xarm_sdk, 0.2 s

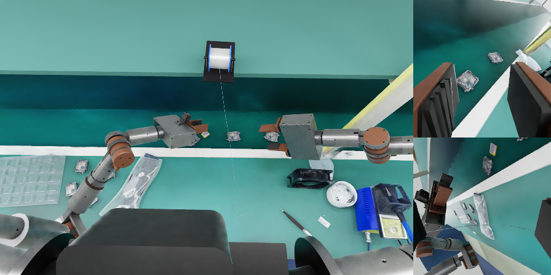R 362 -226 208, 23 80 -56, -41 -44 -80, 72. L 423 -13 163, 37 -84 -38, -68 -53 50, 31. Camera 32 -39 953, 40 1 -92, 2 -100 0
right.set_servo_cartesian([362.1, -226.1, 208.3, -125.0, 12.9, -25.0])
right.set_gripper_position(846)
left.set_servo_cartesian([422.8, -12.8, 162.8, 127.5, -50.9, -6.9])
left.set_gripper_position(362)

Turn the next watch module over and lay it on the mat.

right.set_servo_cartesian([363.2, -225.2, 212.4, -124.8, 12.6, -24.6])
left.set_servo_cartesian([421.2, -14.3, 164.3, 127.3, -51.2, -6.5])
left.set_gripper_position(343)
